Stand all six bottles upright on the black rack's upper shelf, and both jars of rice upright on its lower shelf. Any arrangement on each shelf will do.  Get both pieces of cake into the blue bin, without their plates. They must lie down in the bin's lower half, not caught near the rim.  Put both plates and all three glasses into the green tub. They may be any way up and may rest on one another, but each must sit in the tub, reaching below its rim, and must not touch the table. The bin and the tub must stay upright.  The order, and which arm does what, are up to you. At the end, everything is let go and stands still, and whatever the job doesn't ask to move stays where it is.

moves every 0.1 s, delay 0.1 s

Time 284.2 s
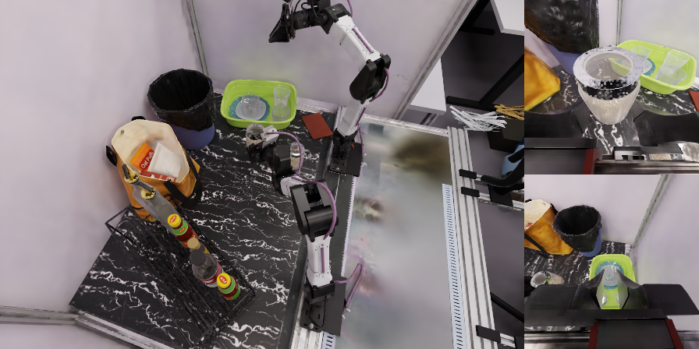C558 R505645490404527510511501599023 L491710415447507584585500553078

L479486463500481500490
L474479455501477500490
L472470452504475501490
L475468460505478502490
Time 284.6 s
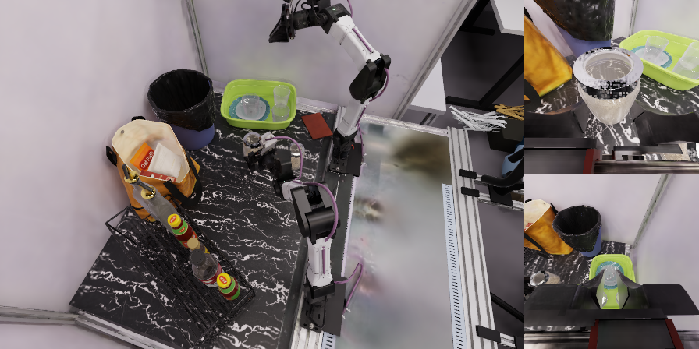C558 R505645490404527510511501599023 L487713405435511575575503566078

L473474458505477501490
L472480455504475501490
L476484461504479501490
L475483458505477501490
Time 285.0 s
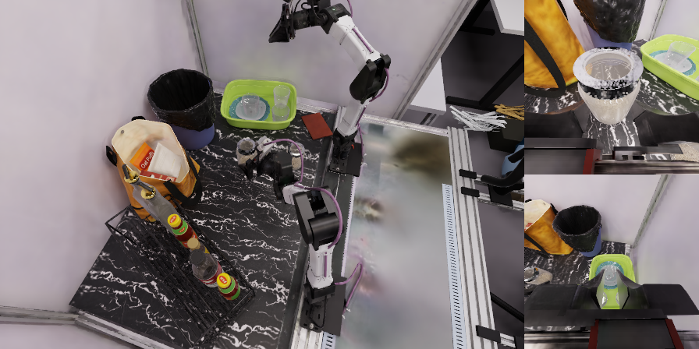C558 R505645490404527510511501599023 L481712395421511561562505579078

L475482456506475501490
L480481464506479501490
L478483461506477501490
L478485459506475501490
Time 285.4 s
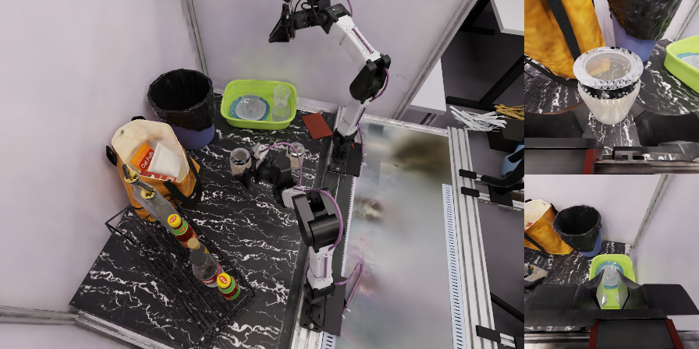C558 R505645490404527510511501599023 L475712386412510546547505588078

L476490452505471501490
L475494448504469501490
L475498447504468501490
L476502447503468501490
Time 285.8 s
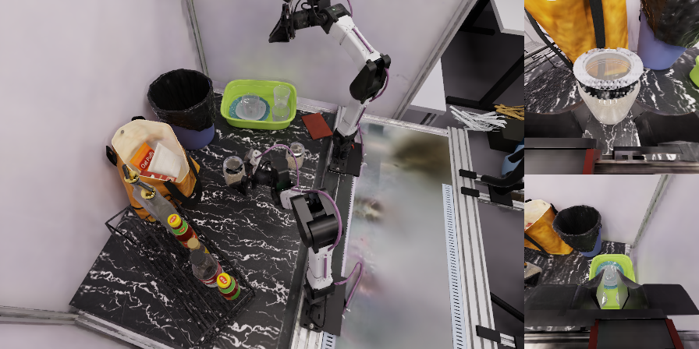C558 R505645490404527510511501599023 L469712375403508524525504597078

L477508446502468500490
L477514446501467500490
L484515459499475499490
L484519460497476499490
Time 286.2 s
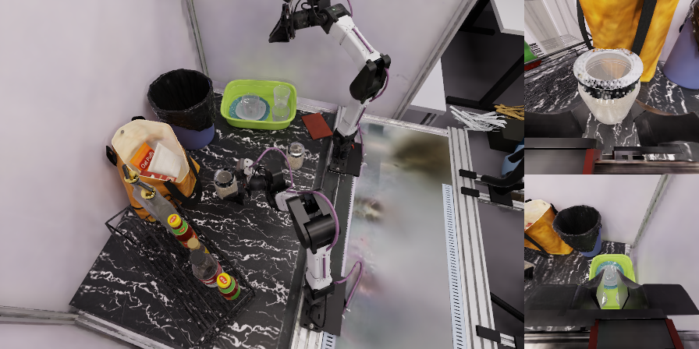C558 R505645490404527510511501599023 L462714362400506498498499600078

L484517461497476499490
L486513466497479499490
L482514462497477499490
L482513461497477500490
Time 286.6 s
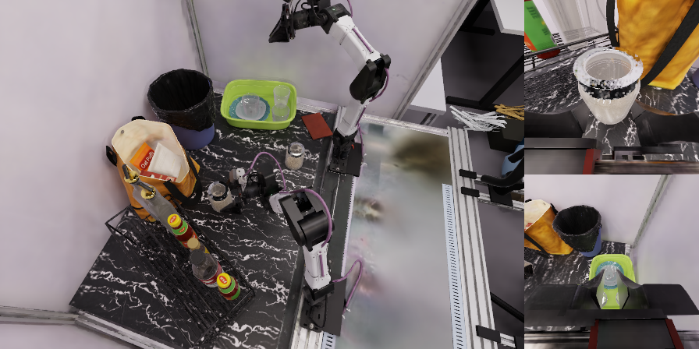C558 R505645490404527510511501599023 L457718353402507481481500598078

L485511466497480500490
L485514466495479500490
L487513470495480501490
L490510476495483501490
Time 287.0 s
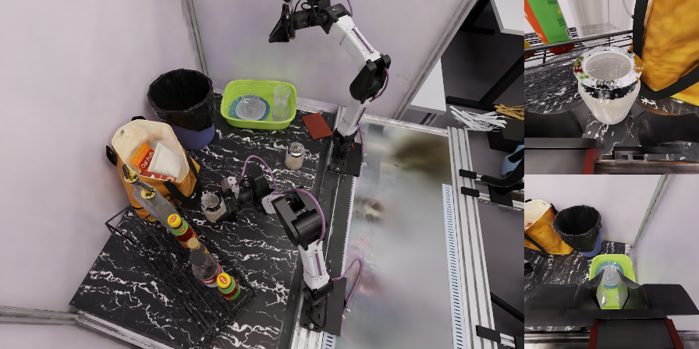C558 R505645490404527510511501599023 L452722346406507466466498594078

L492512479494485501490
L494511482494488501490
L495508486494490501490
L495507487495491500490
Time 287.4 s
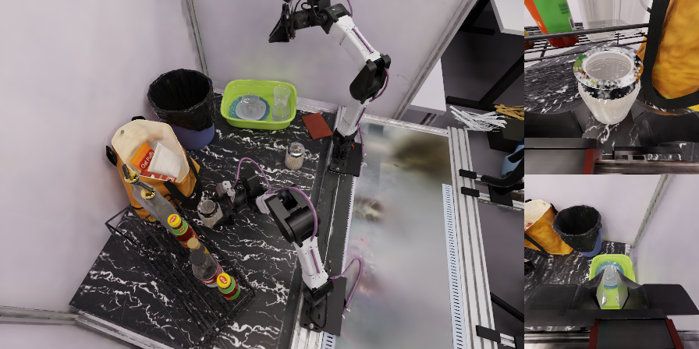C558 R505645490404527510511501599023 L449727343409506459459498591078

L496504488495492500490
L496503489495493500490
L496505489495494500490
L496507489494494500490
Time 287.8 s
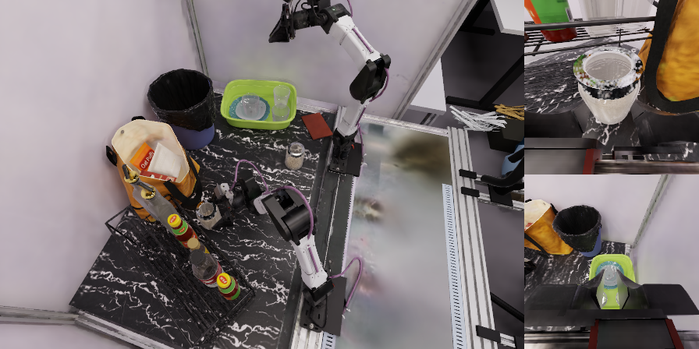C558 R505645490404527510511501599023 L447728342410506457457497590078

L496507489494494499490
L498506489494494499490
L500503490494495498490
L500501491494495499490
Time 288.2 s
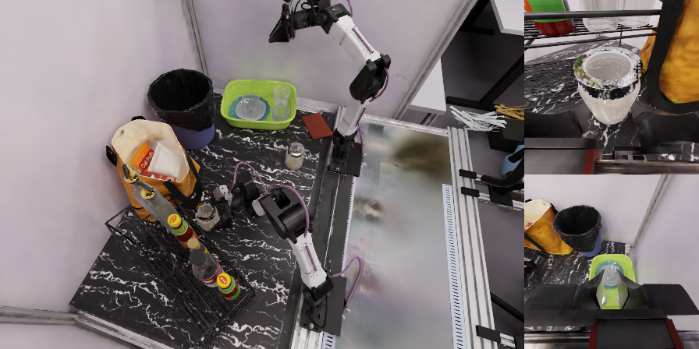C558 R505645490404527510511501599023 L446730341410505457457496590078

L501501491493495498490
L501501491493495498490
L502502490493495498490
L502502491493496498490
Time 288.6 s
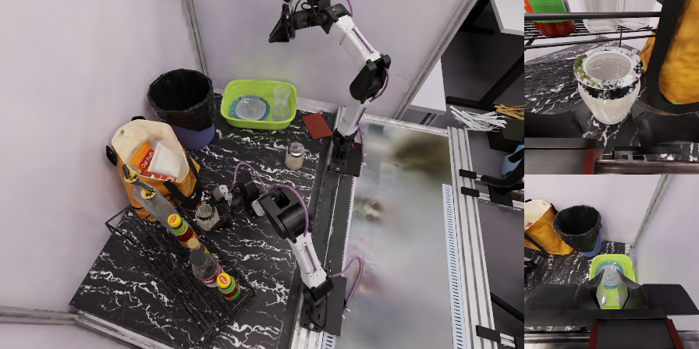C558 R505645490404527510511501599023 L446730341410504456456497590078

L501502493494496498490
L501501496497498499490
hold
hold
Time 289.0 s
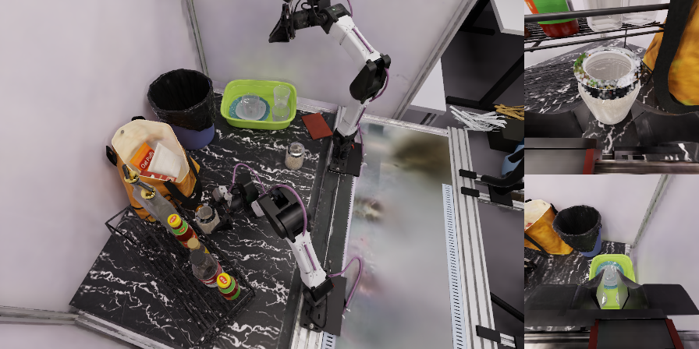C558 R505645490404527510511501599023 L446731339412503453453502588078

L499498502
L499498502
L499498502
hold
